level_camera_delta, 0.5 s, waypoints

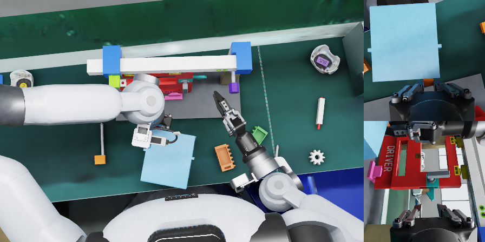R 91 1088 251, -52 4 86, -1 -100 4, 32. L -65 1183 185, 6 100 -2, -98 7 18, 19. Camera 1273, 0 99 17, 100 0 0

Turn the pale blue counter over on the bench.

R562499461489501497501 L518421497484475481481
